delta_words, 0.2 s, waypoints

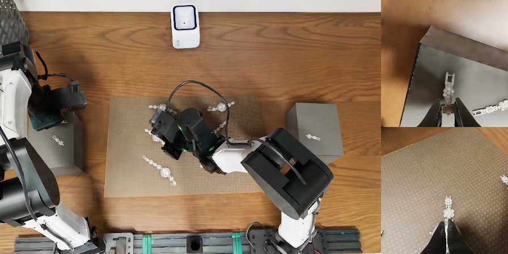R -67 869 309, -72 59 36, 45 0 89, 2. L -327 778 311, 0 100 -1, 45 -1 -89, 11. Camera 903, 3 93 36, 100 -3 0

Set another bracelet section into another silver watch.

R right 0 L left 2 up 1 away 1 ccw 1 close 4
